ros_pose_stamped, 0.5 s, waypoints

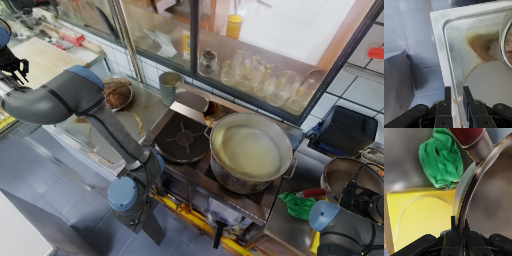R 370 -425 253, 30 -1 -95, 95 -3 30, 5. L 137 1001 353, 0 -1 -100, 98 -17 0, 16. Camera -88 -62 1006, 50 31 -81, 53 -85 0
right_pose: {position: {x: 0.3696, y: -0.4252, z: 0.2526}, orientation: {x: 0.711, y: 0.686, z: 0.108, w: 0.109}}
right_gripper: {position: 0.0053}
left_pose: {position: {x: 0.1373, y: 1.0013, z: 0.3534}, orientation: {x: 0.766, y: 0.643, z: -0.002, w: 0.002}}
left_gripper: {position: 0.0160}

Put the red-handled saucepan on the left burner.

right_pose: {position: {x: 0.3246, y: -0.3645, z: 0.3340}, orientation: {x: 0.711, y: 0.686, z: 0.110, w: 0.112}}
right_gripper: {position: 0.0000}
left_pose: {position: {x: 0.1374, y: 1.0014, z: 0.3532}, orientation: {x: 0.766, y: 0.643, z: -0.002, w: 0.002}}
left_gripper: {position: 0.0155}
